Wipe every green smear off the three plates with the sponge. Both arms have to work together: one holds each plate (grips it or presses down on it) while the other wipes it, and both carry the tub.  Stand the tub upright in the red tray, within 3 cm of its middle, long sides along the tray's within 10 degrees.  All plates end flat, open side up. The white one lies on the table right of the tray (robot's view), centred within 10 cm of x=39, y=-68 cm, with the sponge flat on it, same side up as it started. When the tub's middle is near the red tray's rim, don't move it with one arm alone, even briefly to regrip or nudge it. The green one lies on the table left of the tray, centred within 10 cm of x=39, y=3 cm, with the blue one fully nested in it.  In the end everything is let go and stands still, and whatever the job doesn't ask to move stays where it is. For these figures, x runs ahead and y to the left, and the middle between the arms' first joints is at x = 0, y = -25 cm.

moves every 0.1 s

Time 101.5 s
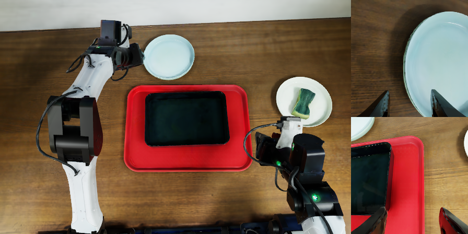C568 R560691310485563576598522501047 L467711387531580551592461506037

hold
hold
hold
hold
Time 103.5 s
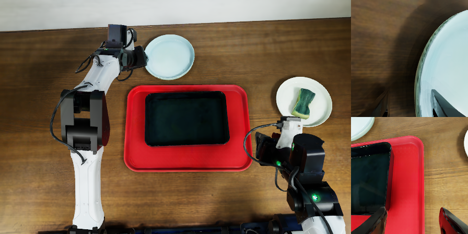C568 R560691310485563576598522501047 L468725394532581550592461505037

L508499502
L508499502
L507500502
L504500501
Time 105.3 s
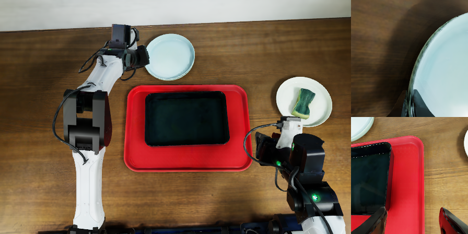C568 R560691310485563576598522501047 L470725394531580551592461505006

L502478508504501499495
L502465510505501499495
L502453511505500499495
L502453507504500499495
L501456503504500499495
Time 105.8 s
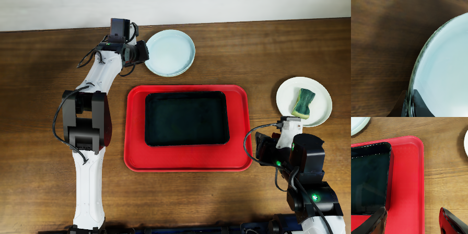C568 R560691310485563576598522501047 L470720395530581551592462506006

L501456500503500499495
L501450499503500499495
L501443502505500499495
L501441504506500499495
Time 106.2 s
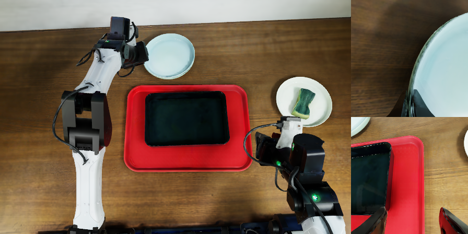C568 R560691310485563576598522501047 L470719392530584545592463508006

L501444506508500499495
L501448508509500498495
L501453507508500499495
L502455507508500499495
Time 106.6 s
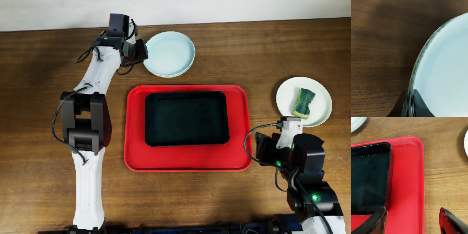C568 R560691310485563576598522501047 L470717392530584545592463508006

L502456507508500499495
L501457506508500498495
L501460506507500499495
L502469504506500499495
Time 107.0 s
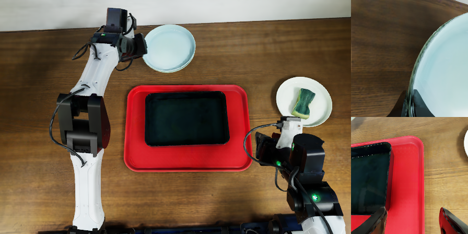C568 R560691310485563576598522501047 L470708394530581550592462506005

L501485502503500499495
hold
L501510499
L501511499
L500510499
L500510499
L501510499
L501510499
L500509499
L500509499
L501509499
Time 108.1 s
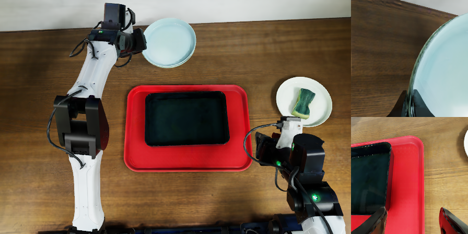C568 R560691310485563576598522501047 L470704394531580552592461505005

L500509499
L500506499
L500503499
hold
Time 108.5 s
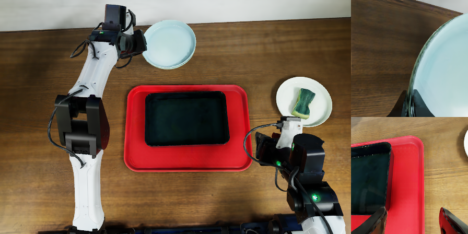C568 R560691310485563576598522501047 L470705394531580551592461506005

hold
L492502491
L483503483500498500495
L476501472499496501495
L467482473502495501495
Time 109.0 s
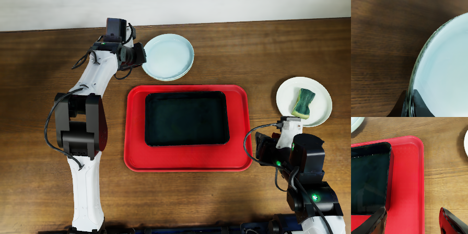C568 R560691310485563576598522501047 L468716387530584546592462510005

L462466477506494501495
L462463478508494501495
L464471475507495501495
L466480472504496501495
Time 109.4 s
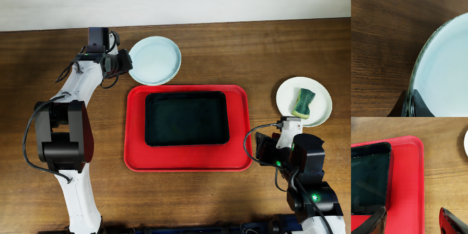C568 R560691310485563576598522501047 L457712379527582551591461515005

L466485470503496501495
L466484471504496502495
L466481472504496502495
L467480472505497502495
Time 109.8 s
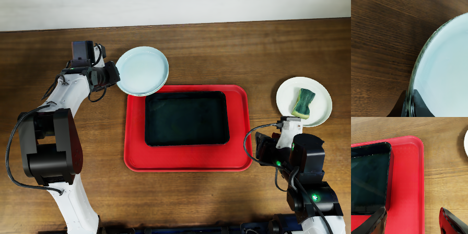C568 R560691310485563576598522501047 L447713369524583551590461521005

L467481473505497502495
L468483471504497502495
L468485471504497502495
L469486471504497502495
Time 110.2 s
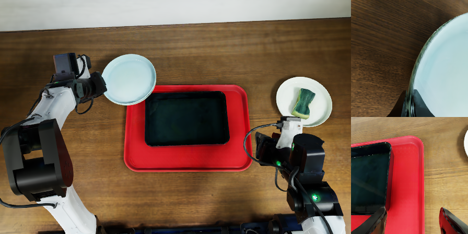C568 R560691310485563576598522501047 L437712360521583553589462526005

L468486471504497502495
L469486471504497502495
L469487471504498502495
L470488471504498502495
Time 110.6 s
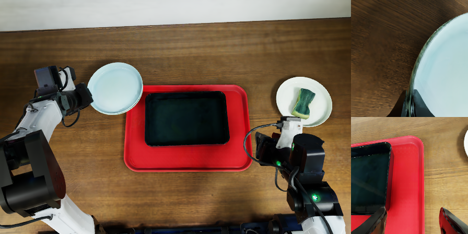C568 R560691310485563576598522501047 L427712351517583554587462531005

L470489471504498502495
L470489470504498502495
L471489470504498503495
L471489470504498503495
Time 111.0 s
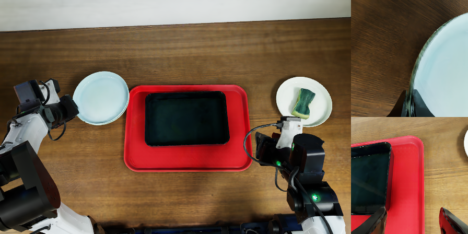C568 R560691310485563576598522501047 L416713341514582555585462536005

L472493471504498503495
L472496471504498502495
L479507476503500502495
L485516481503501502495
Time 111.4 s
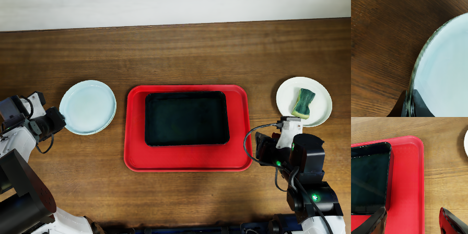C568 R560691310485563576598522501047 L407715333510581557584462539005

L494524489503502502495
L500534491
L504533490497502498495
L504525489497501498495
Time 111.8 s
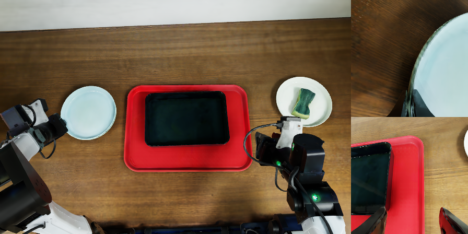C568 R560691310485563576598522501047 L406723332510580559585462537005

L502511493
L501505494
L502504493499501499531
L502505493499501499531
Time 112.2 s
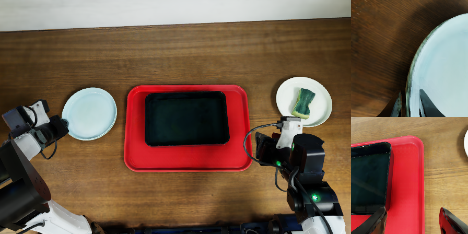C568 R560691310485563576598522501047 L406724333510580560585462537025

L501505493499501500519
L500505493
L499504494
L499502497
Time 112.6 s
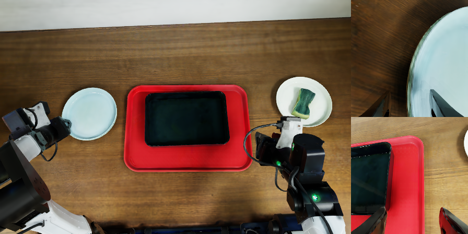C568 R560691310485563576598522501047 L406725331511580559585461536035

L495493503500500502500
L492484509502500503500
L491472511503499503500
L488459514505499504500
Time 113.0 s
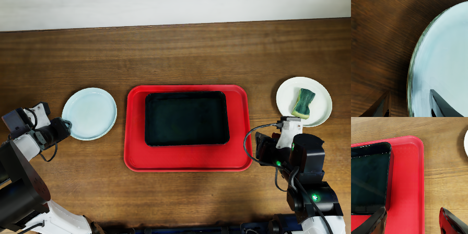C568 R560691310485563576598522501047 L407724330513581557585461537035

L489451512505499504500
L490449509505499504500
L488452503504499504500
L486454499503499503500
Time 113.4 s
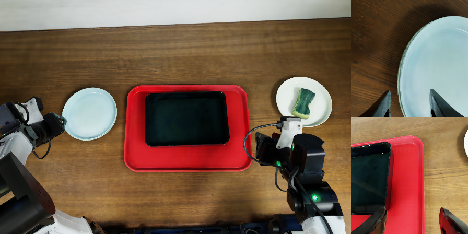C568 R560691310485563576598522501047 L406714329513582556584461538035

L484457499503500503500
L485458501504501503500
L489467505505501504500
L492473507506501504500
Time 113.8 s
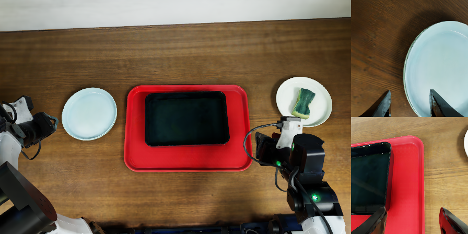C568 R560691310485563576598522501047 L403708327513582555584461539035

L495479508505501503500
L495480507504500503500
L495480507504500503500
L495480508504500503500
